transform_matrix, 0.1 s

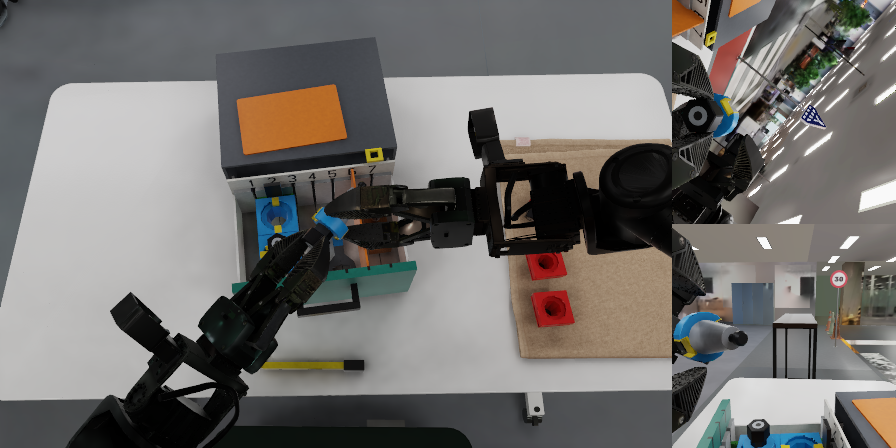R 420 8 270, 0 99 -17, 0 -17 -99, 66. L 401 26 260, 76 -64 11, -55 -55 63, 29. Camera 174 -3 850, 39 1 -92, 0 -100 -1
right matrix: 1.000 0.001 0.000 0.420 0.001 -0.172 0.985 0.008 0.001 -0.985 -0.172 0.270; gripper: 0.066
left matrix: 0.338 -0.553 0.762 0.401 0.540 -0.549 -0.638 0.026 0.771 0.626 0.113 0.260; gripper: 0.029

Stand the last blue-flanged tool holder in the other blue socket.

right matrix: 1.000 0.001 -0.002 0.421 0.002 -0.176 0.984 0.006 0.000 -0.984 -0.176 0.268
left matrix: 0.334 -0.554 0.763 0.402 0.542 -0.549 -0.636 0.026 0.771 0.626 0.117 0.262; gripper: 0.000
